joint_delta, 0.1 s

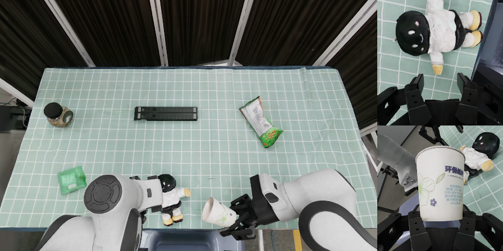R joints 58 -61 -97 -171 -21 125 -101, 209 -121 148, -32 79 -52, 75 -13 -65, 48. L joints 9 -25 -45 -174 -38 151 34, 265 135 103, 0 -1 -100, -97 -22 0, 53. Camera 239 -25 839, 37 2 -93, 3 -100 -1

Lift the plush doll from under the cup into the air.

R501501498501499499499501 L500500499500499501501499
